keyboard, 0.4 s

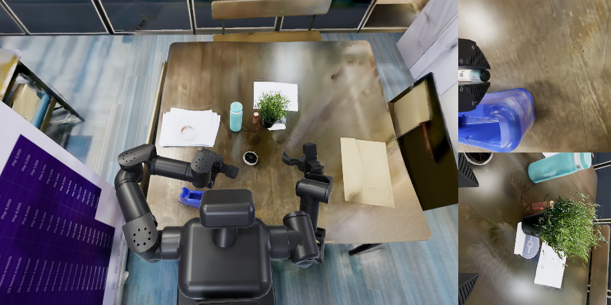R 336 1113 594, -21 59 78, 96 -2 28, 108. L -73 1155 427, -8 100 -1, -34 -3 -94, 18. Camera 1255, 1 89 46, 100 -1 0

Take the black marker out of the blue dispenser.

L> f39 w22 i2 e1 j8 x12
